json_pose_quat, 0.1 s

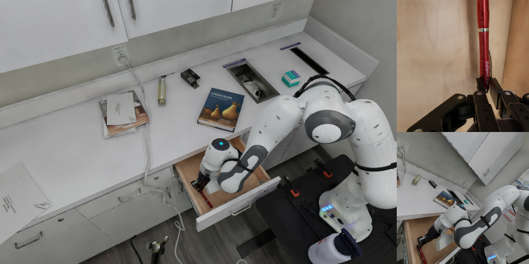R 376 485 -116, 0 26 -97, -1 96 26, 14. Camera -33 714 983, 52 -28 -80, -47 -88 0
{"arm": {"position": [0.376, 0.485, -0.116], "rotation": [0.002, -0.005, 0.991, 0.132], "gripper": 0.014}}

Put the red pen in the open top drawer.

{"arm": {"position": [0.372, 0.489, -0.128], "rotation": [0.003, 0.007, 0.991, 0.132], "gripper": 0.000}}
